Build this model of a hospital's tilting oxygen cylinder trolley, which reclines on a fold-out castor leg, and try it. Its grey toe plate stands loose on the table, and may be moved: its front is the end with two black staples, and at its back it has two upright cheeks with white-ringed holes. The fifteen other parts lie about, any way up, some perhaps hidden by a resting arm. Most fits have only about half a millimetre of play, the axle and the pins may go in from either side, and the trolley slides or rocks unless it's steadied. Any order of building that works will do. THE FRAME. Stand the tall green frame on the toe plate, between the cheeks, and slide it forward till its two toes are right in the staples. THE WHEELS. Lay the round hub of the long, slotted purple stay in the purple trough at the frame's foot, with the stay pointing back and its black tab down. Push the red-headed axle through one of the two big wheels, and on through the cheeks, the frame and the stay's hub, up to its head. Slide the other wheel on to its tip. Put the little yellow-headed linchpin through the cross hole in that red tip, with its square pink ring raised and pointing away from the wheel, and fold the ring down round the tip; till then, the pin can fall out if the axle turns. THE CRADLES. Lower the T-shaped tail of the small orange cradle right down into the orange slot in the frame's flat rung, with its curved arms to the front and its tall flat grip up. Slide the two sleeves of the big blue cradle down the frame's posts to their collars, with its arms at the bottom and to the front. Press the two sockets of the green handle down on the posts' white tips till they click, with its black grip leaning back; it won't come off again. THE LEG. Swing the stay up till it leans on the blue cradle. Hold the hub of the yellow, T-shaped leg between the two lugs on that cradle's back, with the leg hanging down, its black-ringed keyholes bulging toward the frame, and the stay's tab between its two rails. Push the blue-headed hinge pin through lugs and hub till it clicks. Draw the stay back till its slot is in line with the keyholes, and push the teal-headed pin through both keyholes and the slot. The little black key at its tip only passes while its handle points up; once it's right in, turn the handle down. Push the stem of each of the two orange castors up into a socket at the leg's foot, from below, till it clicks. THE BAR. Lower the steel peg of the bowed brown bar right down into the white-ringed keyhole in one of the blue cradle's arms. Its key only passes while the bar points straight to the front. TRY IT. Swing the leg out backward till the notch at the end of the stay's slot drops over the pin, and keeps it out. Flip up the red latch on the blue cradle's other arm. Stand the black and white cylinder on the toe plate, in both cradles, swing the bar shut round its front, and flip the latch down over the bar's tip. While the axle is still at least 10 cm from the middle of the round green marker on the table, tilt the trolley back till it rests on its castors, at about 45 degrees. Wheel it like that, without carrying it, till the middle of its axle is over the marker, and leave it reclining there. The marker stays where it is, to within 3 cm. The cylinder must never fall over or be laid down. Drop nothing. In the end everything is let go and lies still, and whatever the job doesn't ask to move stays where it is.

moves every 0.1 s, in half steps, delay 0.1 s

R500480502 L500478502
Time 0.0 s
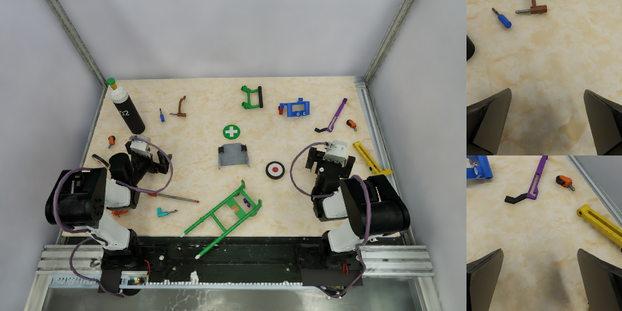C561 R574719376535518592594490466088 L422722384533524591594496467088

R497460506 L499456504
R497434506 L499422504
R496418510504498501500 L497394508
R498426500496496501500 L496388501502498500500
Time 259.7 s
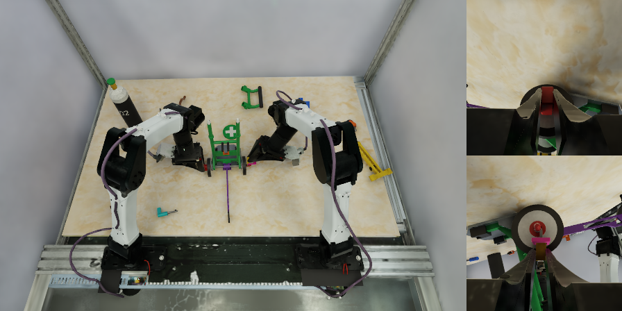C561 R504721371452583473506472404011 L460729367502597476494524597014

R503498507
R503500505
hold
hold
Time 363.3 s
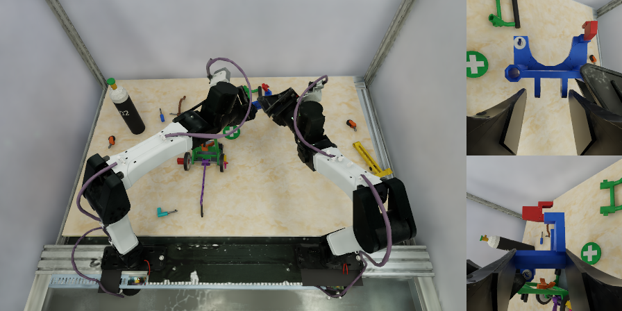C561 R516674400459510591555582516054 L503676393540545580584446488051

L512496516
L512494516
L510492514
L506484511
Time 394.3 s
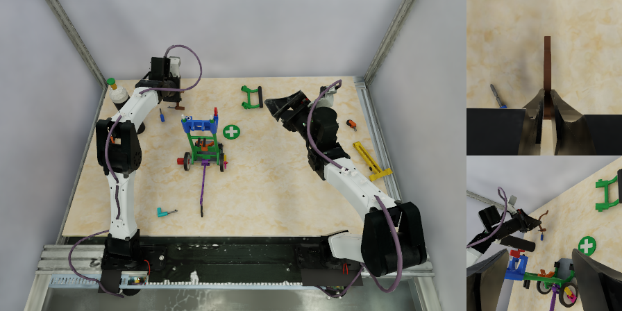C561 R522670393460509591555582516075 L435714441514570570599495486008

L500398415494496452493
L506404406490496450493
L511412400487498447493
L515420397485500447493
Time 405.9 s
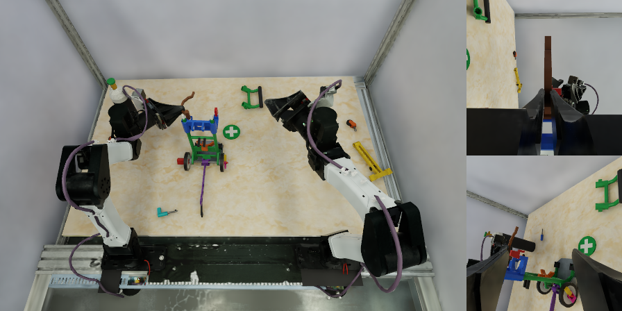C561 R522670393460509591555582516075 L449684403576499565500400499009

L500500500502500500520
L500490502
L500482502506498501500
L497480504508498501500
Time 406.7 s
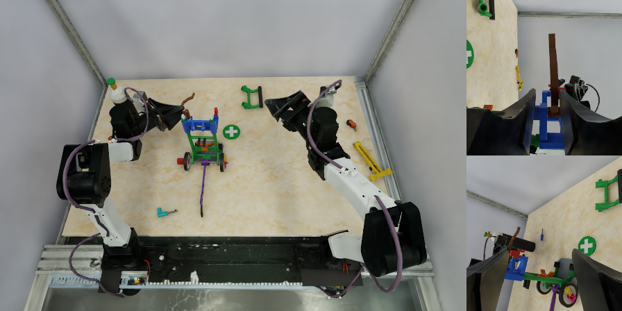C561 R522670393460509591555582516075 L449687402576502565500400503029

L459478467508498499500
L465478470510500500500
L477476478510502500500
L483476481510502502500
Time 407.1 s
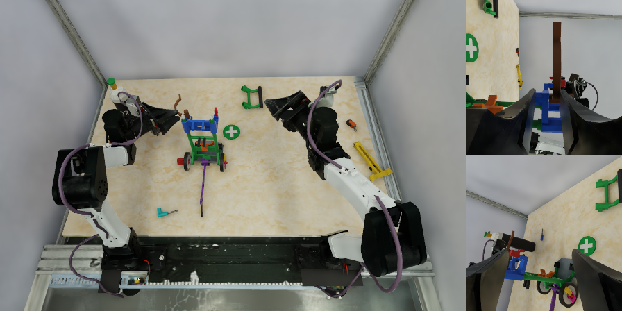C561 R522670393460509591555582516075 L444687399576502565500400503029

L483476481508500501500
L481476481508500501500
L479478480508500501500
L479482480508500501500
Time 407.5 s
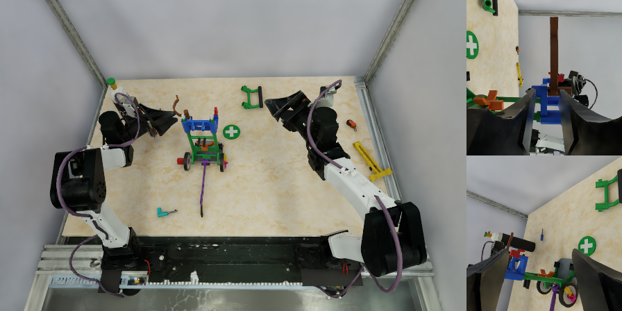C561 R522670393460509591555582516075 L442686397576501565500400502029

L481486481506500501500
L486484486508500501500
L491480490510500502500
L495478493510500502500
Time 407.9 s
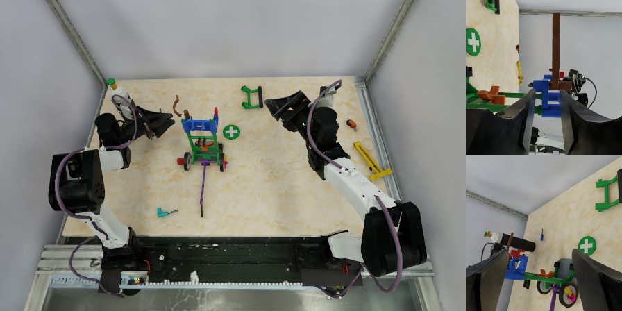C561 R522670393460509591555582516075 L440687395576502565500400503029

L495478493510500502500
L495478493510500502500
L495480495508500501500
L496486497506500501500
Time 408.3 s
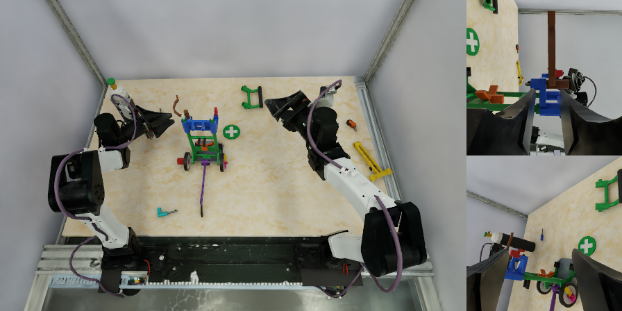C561 R522670393460509591555582516075 L440685395576501565500400501029

L498496498
hold
hold
hold
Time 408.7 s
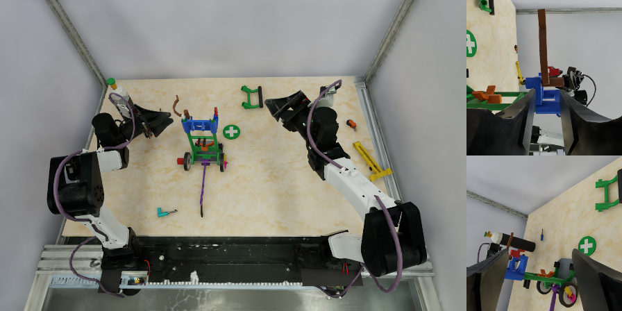C561 R522670393460509591555582516075 L440684394576499565500400499029

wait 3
R488494502507490495461
R475490502516480490461
R461484504525470486472
R451476504534462481500
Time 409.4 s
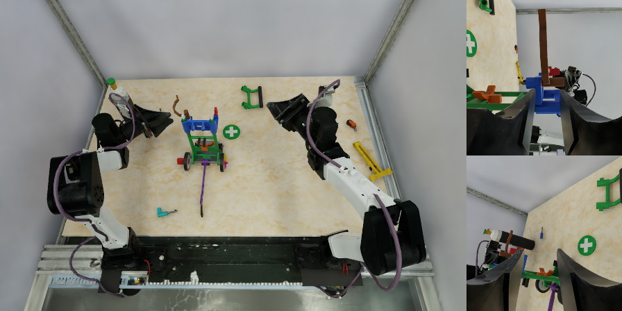C561 R521671393457509590556581519038 L440684394576500565500400499029

R449464504540458480500
R447452501546456481500
R447446499550454482500
R448448497550454480500
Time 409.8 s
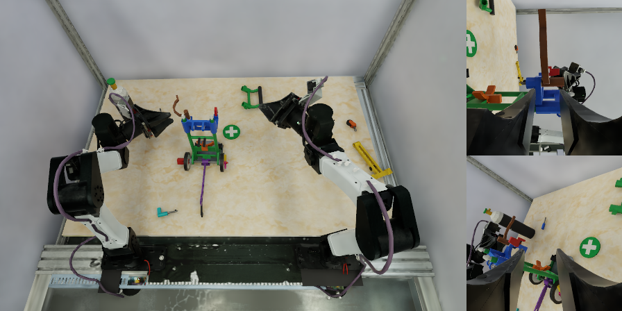C561 R514671394442503581557573538037 L440684394576500565500400499029

R446452495548452480500
R444456493548452480500
R447460491546454479500
R449466491546454479500
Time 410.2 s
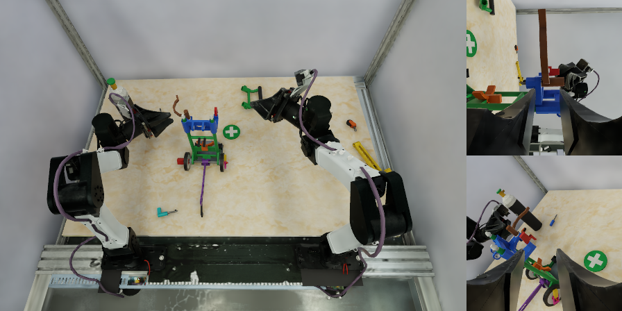C561 R506667394424495565551557564037 L440684394576500565500400499029

R449470489544454479500
R451472492544454479500
R451476490544454479500
R449480489542454479500
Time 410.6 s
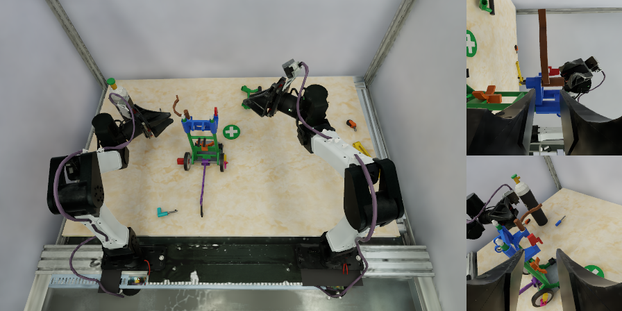C561 R501663395414492550543542580037 L440684394576500565500400499029

R445488487540454476500
R442496484537454476500
R440506482532454477500
R444516483526458480500
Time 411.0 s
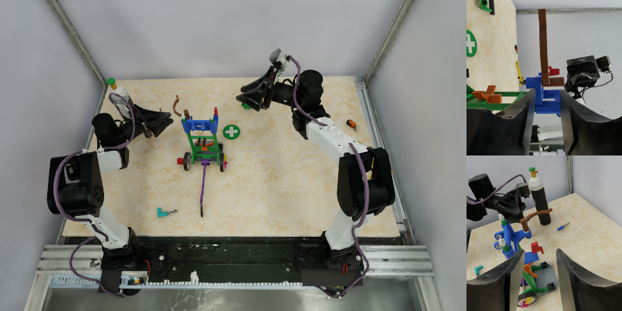C561 R494659396405492531529519594037 L440684394576500565500400499029

R452522484519464483500
R466524484510474488500
R472524483506480489500
R476520486503484492500
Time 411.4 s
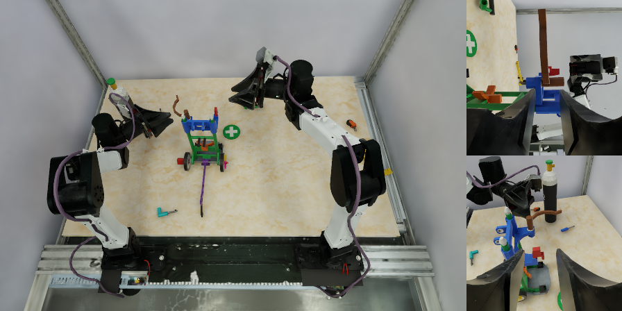C561 R489660396401496516516506599037 L440684394576500565500400499029

R474518487503486492500
R471520489503486494500
R471522489503486494500
R473520489503486494500
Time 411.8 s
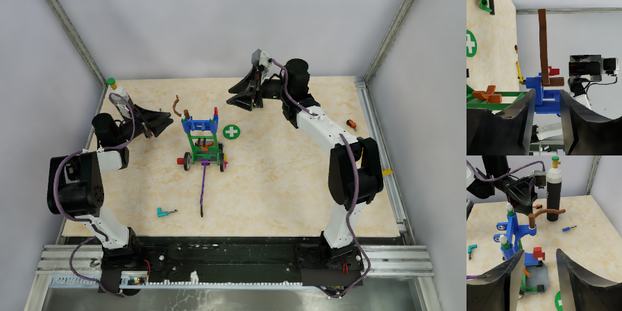C561 R486662395401497511511502599037 L440684394576500565500400499029

R479514490501488496500
R483510491499490496500
R488506490496492497500
R488506490496494497500
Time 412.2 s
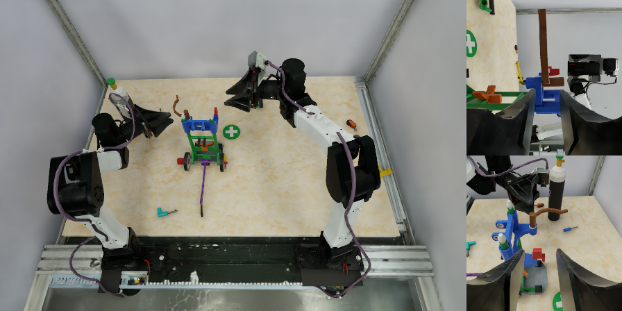C561 R485663395400498508508499600037 L440684394576500565500400499029

R488508490496494497500
R488508490494494497500
R489508492496494497500
R495506495
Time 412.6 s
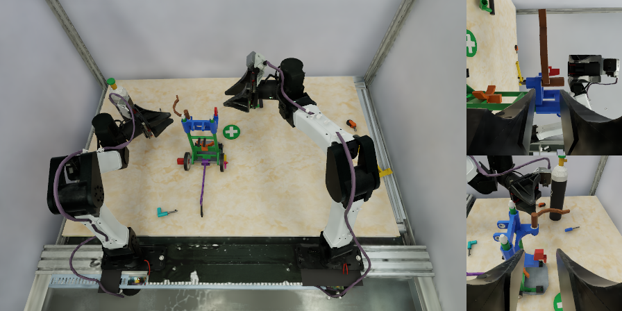C561 R484663394400499507507500600037 L440684394576500565500400499029

R498504498
hold
hold
hold
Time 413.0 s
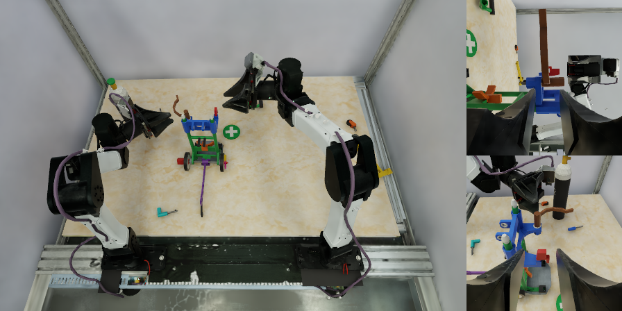C561 R483664394400500505505501600037 L440684394576500565500400499029

hold
R489514502
R479530503498500502500
R473542504
R471546505
R477544504
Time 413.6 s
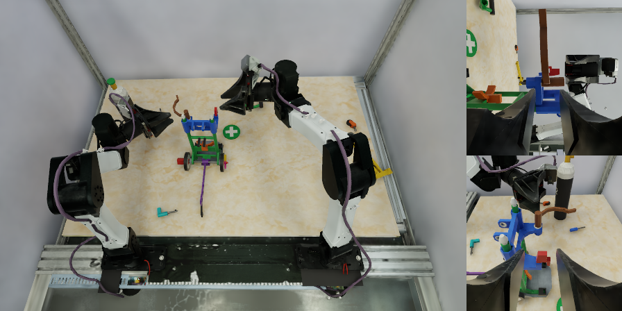C561 R480668394400500503503501600037 L440684394576500565500400499029

R483538505
R487532506498506502500
R489528506496506501500
R491526505496506501500
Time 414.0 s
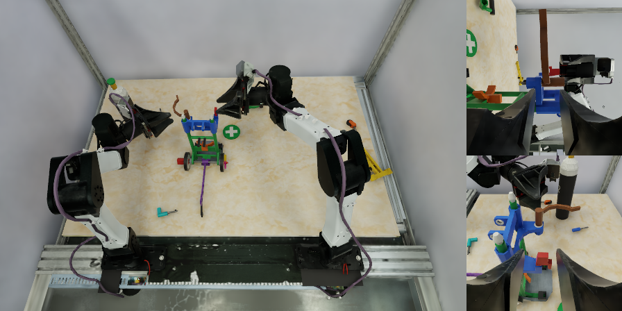C561 R477672394400500502502501600037 L440684394576500565500400499029

R491528503496506501500
R491530503496506501500
R491530505496506501500
R493526505494506499500
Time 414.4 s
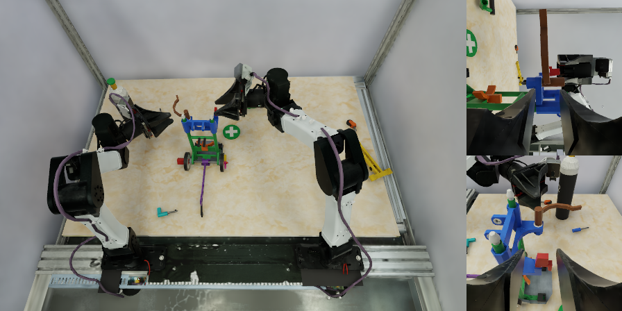C561 R476674394400499502502500600037 L440684394576500565500400499029

R497520504494506499500
R502514502494506499500
R502512502496506499500
R502512502496506499500
R502512502496506499500
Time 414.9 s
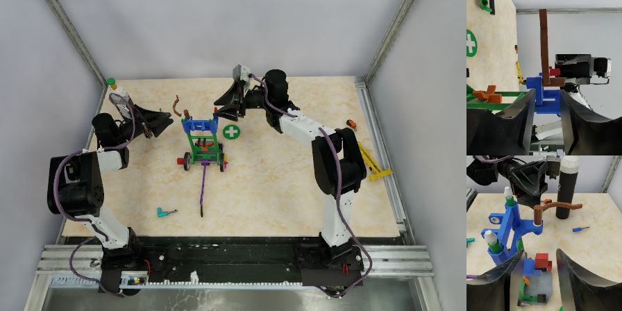C561 R475675394400499502502501600037 L440684394576500565500400499029

R502510502496506499500
R502504500
hold
R500494498
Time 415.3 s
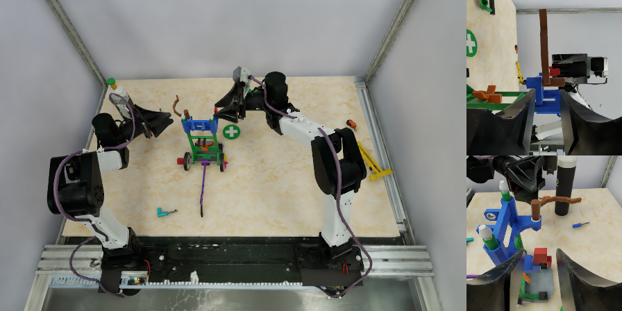C561 R475678394400500505505503600037 L440684394576500565500400499029

R500492498
R500492498
R500492498
R500494498
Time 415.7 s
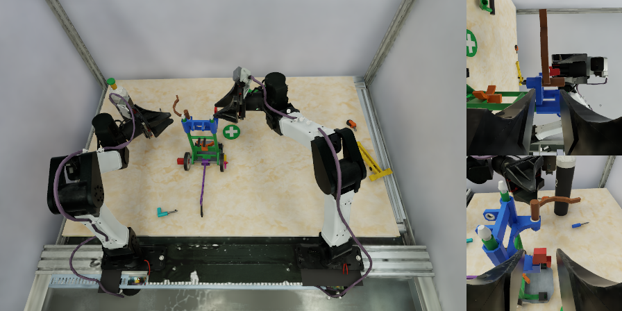C561 R475677395400500505505503600037 L440684394576500565500400499029

R500494498
R500494498
R500494498
R502494498
R502494498
R502494498
R502494500
R502494500
R502494500
R502494500
R502494500
R502494500
R502496500
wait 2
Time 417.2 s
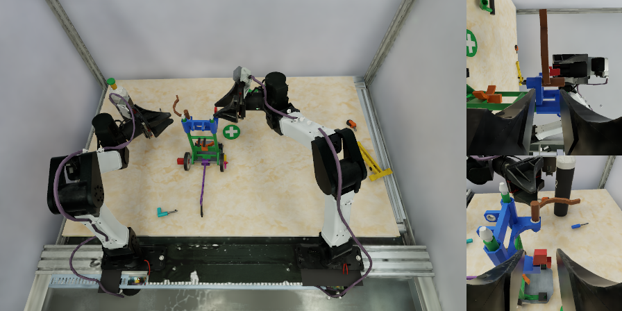C561 R475677394400500505505503600037 L440684394576500565500400499029

hold
hold
R502502502500500500474
R502502502500500500474
R502500502500500500481
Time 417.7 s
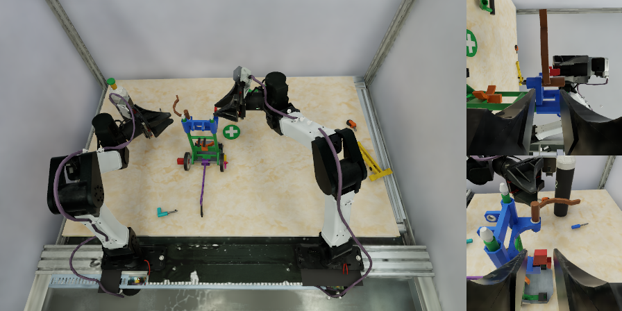C561 R475677394400500505505502600015 L440684394576500565500400499029

hold
hold
hold
R500500502500500500506
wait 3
R499500496514500500500
R497500491527500498500
R498500488541500499500
R497500483549500498500
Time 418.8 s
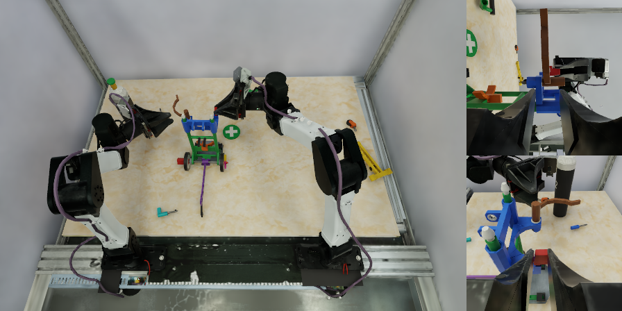C561 R475676394400500505505496600015 L440684394576500565500400499029

R497502481553500499500
R495502483555502497500
R495504483557502497500
R495506483557502497500
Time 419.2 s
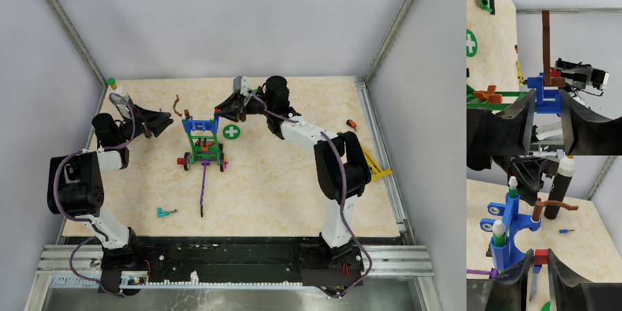C561 R476676392400500504504476597015 L440684394576500565500400499029

R495506483557500497500
R495506483555500499500
R494508485555500499500
R494508485555502499500
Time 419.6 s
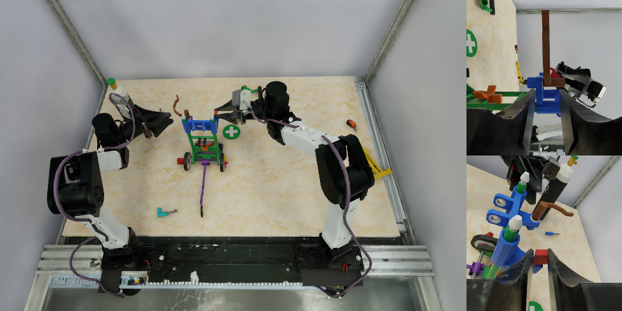C561 R475677390400500504504454589015 L440684394576500565500400499029

R494510485557502497500
R494510485557502497500
R496510485557502497500
R496512487555502497500
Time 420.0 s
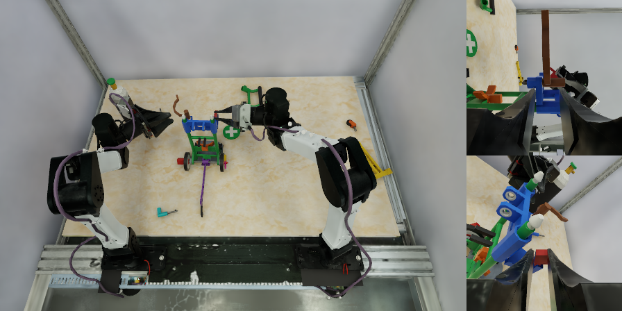C561 R475678388400500504503431572015 L440684394576500565500400499029

R496512487555502499500
R496514487555502499500
R496514489555502499500
R496514489553504497500
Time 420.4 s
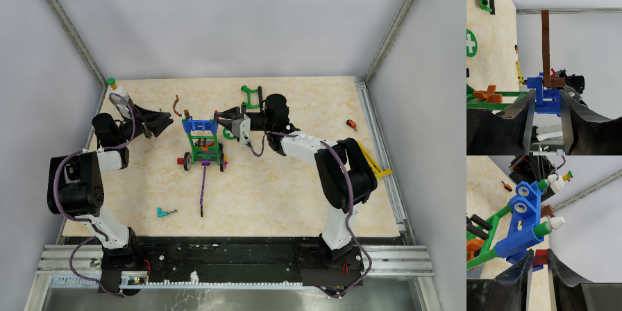C561 R475679387400500503502417556015 L440684394576500565500400499029

R497512491541504499500
R497508493527504498500
R497504495516502501500
R496504497508502499500
